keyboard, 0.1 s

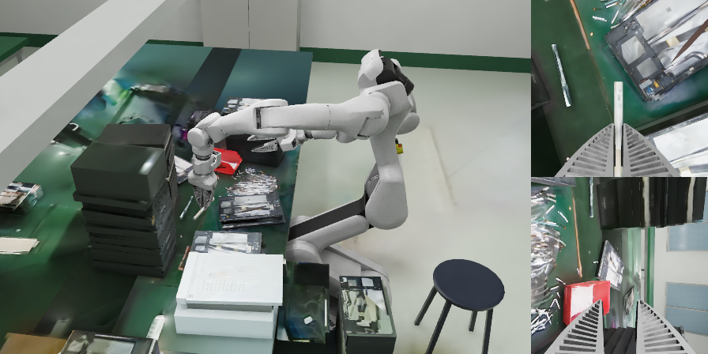R -53 1111 1874, -92 34 20, -33 -94 7, 43. L -230 1169 1522, -7 99 11, 89 11 -44, 9. Camera 1294, 0 56 83, 100 0 0

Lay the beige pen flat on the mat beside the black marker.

L> a5 f5 w12 q1 j1 x9
